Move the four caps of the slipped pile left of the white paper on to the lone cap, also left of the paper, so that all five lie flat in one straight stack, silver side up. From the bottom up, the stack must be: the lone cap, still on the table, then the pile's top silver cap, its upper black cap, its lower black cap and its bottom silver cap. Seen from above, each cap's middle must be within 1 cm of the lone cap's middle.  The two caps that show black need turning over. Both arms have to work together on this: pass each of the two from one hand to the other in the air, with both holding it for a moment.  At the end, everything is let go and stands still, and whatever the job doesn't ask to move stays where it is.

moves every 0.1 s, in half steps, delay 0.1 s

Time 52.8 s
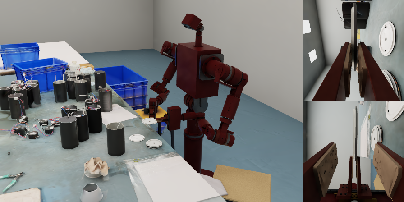C520 R500681693493501400499600501036e528689832 L507682678404500471500600500005e585681629

hold
hold
hold
R498500493500500500483
R495502488500500500483
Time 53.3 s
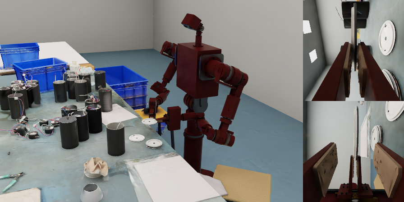C520 R500682692493501400499600501025e528689832 L507682678404500471500600500005e585682629

R495500488500500500495
R495500488
R495500490
R497500491
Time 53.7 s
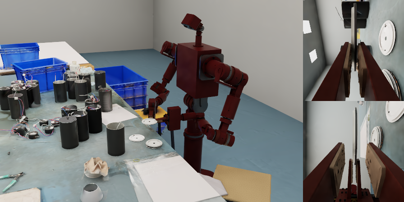C520 R499682690492501400500600501021e528689830 L507682678404500471500600500005e585682629

R497500491
R498500493
R500500494
R498500493
